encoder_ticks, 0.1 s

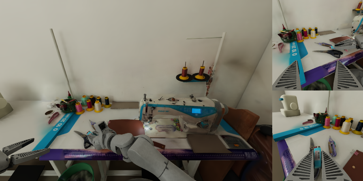R joints -57 -5 -52 -106 17 -46 -6, 346 288 48, 56 69 -45, 78 -63 0, 23. L joints 123 33 -55 -110 -35 17 -56, 230 489 109, 80 -37 -47, -42 -91 0, 119. Base. Camera -123 24 582, 89 0 -45, 0 -100 0
1394,1989,1460,844,2240,1526,1979,23,3446,2427,1418,799,1649,2241,1416,119,0,0,2048

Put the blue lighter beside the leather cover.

1406,2003,1453,871,2240,1538,1987,0,3446,2427,1418,799,1649,2241,1416,119,0,0,2048
